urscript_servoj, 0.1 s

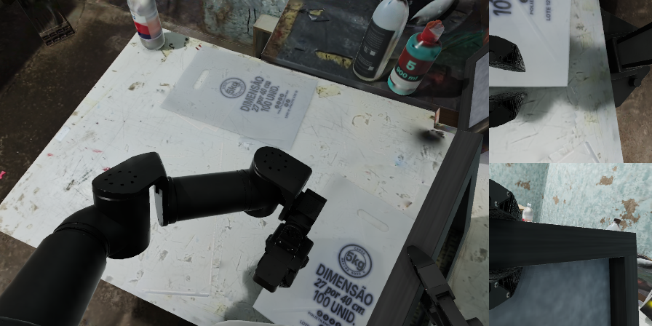R joints 55 -48 -16 -151 -111 0 -13, 353 -167 279, 82 49 -30, -11 -39 -91, 56. L joints -57 18 -83 -69 -22 -50 -87, 295 35 20, -34 8 -94, 25 97 -1, 26. Camera 140 49 867, 44 15 -89, 33 -94 0
servoj([0.9684, -0.8376, -0.2798, -2.6438, -1.9325, -0.0087, -0.2277]) # right
rq_move(100) # right
servoj([-0.9947, 0.3086, -1.4570, -1.2035, -0.3839, -0.8776, -1.5205]) # left
rq_move(182) # left

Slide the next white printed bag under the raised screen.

rq_move(213) # right
servoj([-0.9969, 0.3105, -1.4556, -1.2056, -0.3780, -0.8760, -1.5235]) # left
rq_move(180) # left
